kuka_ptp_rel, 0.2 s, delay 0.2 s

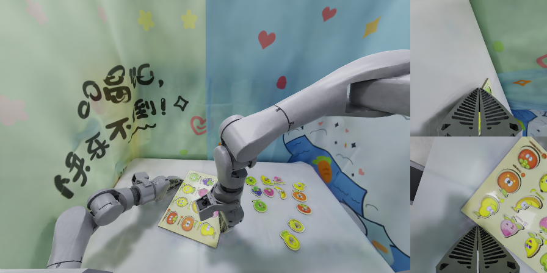R joints 28 -26 -114 -132 68 -70 12, 151 -41 16, 0 0 -100, 93 36 0, 0. L joints 86 7 -19 -112 -100 56 33, 374 144 14, 70 -52 -49, 29 -43 86, 0. Base. Camera -119 25 584, 84 0 -54, 0 -100 0

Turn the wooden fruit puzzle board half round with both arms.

R: PTP_REL {A1 3.67, A2 -0.34, A3 -2.12, A4 0.96, A5 -4.62, A6 3.48, A7 6.25}
L: PTP_REL {A1 2.10, A2 -0.53, A3 -1.75, A4 -3.59, A5 -4.63, A6 0.09, A7 3.95}
